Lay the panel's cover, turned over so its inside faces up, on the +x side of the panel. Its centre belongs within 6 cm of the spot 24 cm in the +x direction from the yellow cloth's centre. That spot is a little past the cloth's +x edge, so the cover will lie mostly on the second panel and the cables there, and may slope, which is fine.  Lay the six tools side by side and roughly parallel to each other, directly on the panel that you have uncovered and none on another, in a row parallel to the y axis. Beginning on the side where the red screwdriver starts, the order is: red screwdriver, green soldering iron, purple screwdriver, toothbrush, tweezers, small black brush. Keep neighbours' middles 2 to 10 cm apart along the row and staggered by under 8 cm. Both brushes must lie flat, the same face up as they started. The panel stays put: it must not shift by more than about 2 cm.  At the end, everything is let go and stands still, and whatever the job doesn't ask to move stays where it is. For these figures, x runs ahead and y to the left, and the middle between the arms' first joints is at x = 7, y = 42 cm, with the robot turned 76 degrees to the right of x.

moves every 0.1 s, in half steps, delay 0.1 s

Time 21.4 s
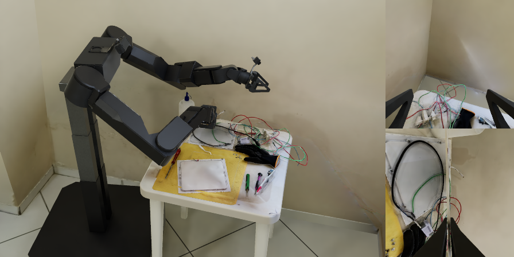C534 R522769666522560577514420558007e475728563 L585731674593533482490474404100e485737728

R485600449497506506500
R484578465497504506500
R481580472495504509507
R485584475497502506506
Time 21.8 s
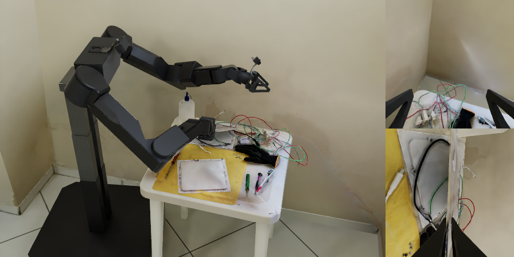C534 R521780661523560577514420558007e471732561 L585731674593533482490474404100e485737728

R483578476497502508505
R481582476495504509505
R486576481
R486582485497502506505
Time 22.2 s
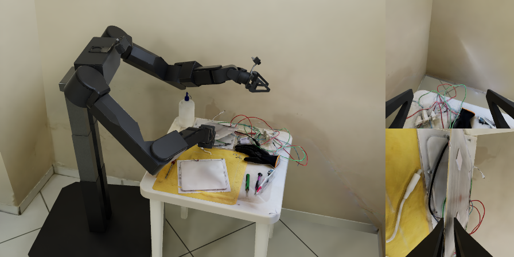C534 R521790658524560577514420558014e470736561 L585731674593533482490474404100e485737728

R481584490497502508500
R482556498499502508500
R482534498499500508500
R478516482499500506500
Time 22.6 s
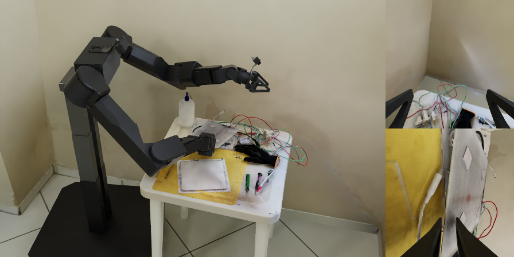C534 R521798657524560576515420558019e468739562 L585731674593533482490474404100e485737728

R472508465
R469492447497506510505
R467478437497512514505
R466462457502518518505e463498448
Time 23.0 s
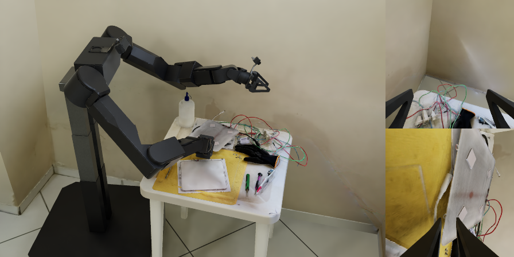C534 R518799650523564574521423560021e466738558 L585731674593533482490474404100e485737728

R463454474504524522500e464506457
R453468493506526523500
R439496494501526526500
R437508496501526528505
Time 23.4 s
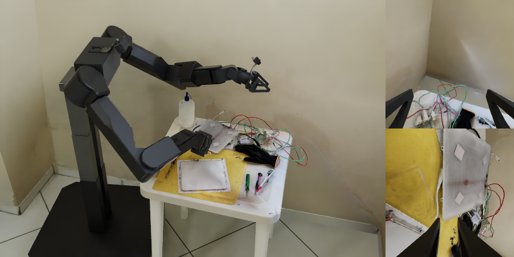C534 R515791644528568568543428555024e461737551 L585731674593533482490474404100e485737728

R441502498503526526505
R445502497503528528505
R446502501503526528500
R444504504503526526500
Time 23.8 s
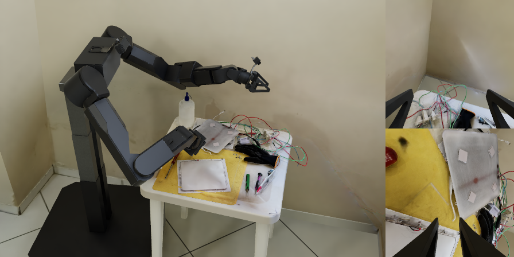C534 R507792642529575560566439544029e455744551 L585731674593533482490474404100e485737728

R445500512505526526500
R443500512505524526500
R446502507505526526500
R446502505505526526506
